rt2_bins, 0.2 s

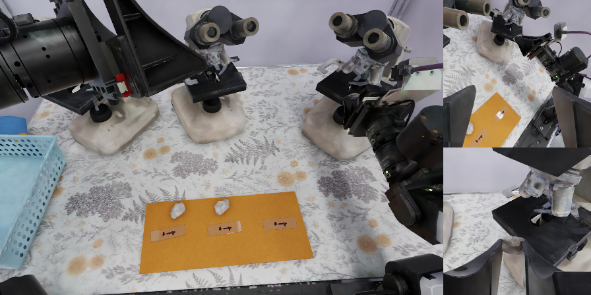R 333 -286 216, 100 -2 5, -2 -100 -2, 22. L 217 42 398, 59 -80 -10, -67 -56 49, 87. Camera -47 -2 571, 61 -2 -79, -5 -100 -1

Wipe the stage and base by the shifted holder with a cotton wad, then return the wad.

0 125 137 121 129 129 114 255 128 128 128 128 128 128 0
